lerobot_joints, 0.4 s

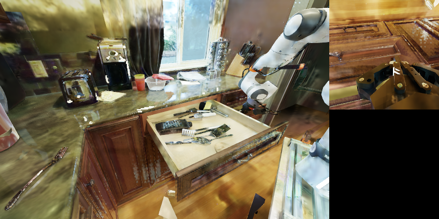R joints -55 44 7 -116 76 164 -101, 394 -422 -229, 42 4 -91, 35 92 20, 0. Camera 205 602 336, 62 -62 -48, -72 -70 -3
{"j1.pos": -54.7, "j2.pos": 44.2, "j3.pos": 7.3, "j4.pos": -115.9, "j5.pos": 75.7, "j6.pos": 163.5, "j7.pos": -100.6, "grip.pos": 0}

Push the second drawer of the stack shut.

{"j1.pos": -56.5, "j2.pos": 51.8, "j3.pos": 12.0, "j4.pos": -103.6, "j5.pos": 83.5, "j6.pos": 163.3, "j7.pos": -106.4, "grip.pos": 0}
